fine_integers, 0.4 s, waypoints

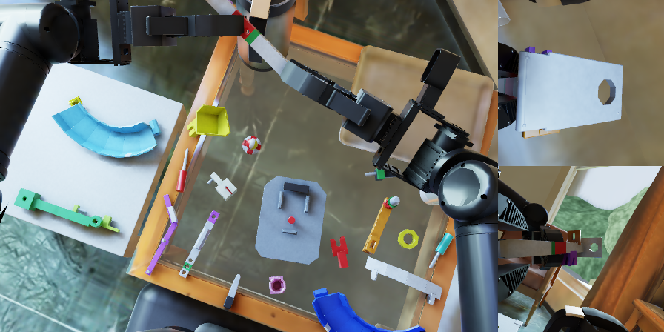R 447 44 371, 21 98 6, 44 -4 -90, 37. L 482 137 383, 26 -95 16, -43 3 90, 20. Camera 172 16 1086, 18 6 -98, 31 -95 0
44666,4448,37146,-15198,-1857,-5286,3680,48208,13671,38343,14338,-1171,5658,2000

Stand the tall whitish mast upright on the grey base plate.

45147,6259,37261,-15225,-1832,-5300,3631,48206,13675,38319,14346,-1175,5656,0
